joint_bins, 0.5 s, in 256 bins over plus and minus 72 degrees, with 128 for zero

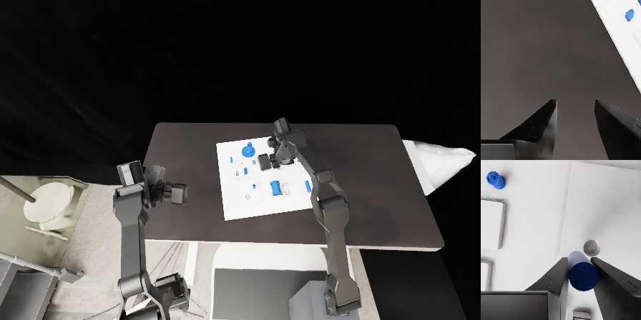R joints 18 133 117 -58 -1 0, 492 -91 76, 26 10 -96, 31 -95 -2, 13. L joints 19 67 59 -44 18 21, 309 301 209, 66 -10 -75, -14 -99 0, 27. Camera -95 24 945, 57 4 -82, 3 -100 -3

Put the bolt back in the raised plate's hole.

126 131 128 131 128 129 16 128 128 128 128 128 128 79
